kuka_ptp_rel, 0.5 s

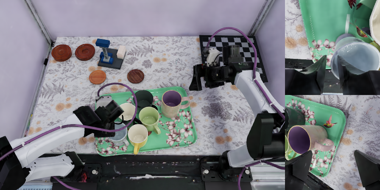R joints 2 85 67 -41 -29 -8, 329 -212 161, 43 51 -75, 40 -85 -35, 89. L joints -50 63 43 -54 -19 -49, 150 176 89, 41 2 -91, 3 -100 -1, 22. Camera -182 7 948, 51 2 -86, 0 -100 -3

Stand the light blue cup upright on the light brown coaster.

R: GRIP(88.6)
L: PTP_REL {A1 0.96, A2 -0.66, A3 5.56, A4 -5.09, A5 -0.11, A6 0.66}
L: GRIP(0.0)
